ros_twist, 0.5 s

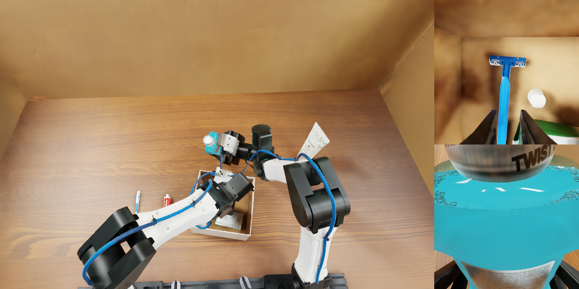R 449 -26 93, 43 84 -33, 87 -30 38, 65. L 260 -19 58, 36 3 -93, -18 -98 -10, 21. Camera 26 -2 854, 49 -3 -87, -5 -100 1

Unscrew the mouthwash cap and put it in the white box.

right_twist: {linear: {x: 0.000, y: 0.000, z: 0.000}, angular: {x: 0.00, y: 0.00, z: 0.00}}
right_gripper: {position: 0.025}
left_twist: {linear: {x: -0.005, y: -0.011, z: 0.163}, angular: {x: 0.00, y: 0.00, z: -0.05}}
left_gripper: {position: 0.021}
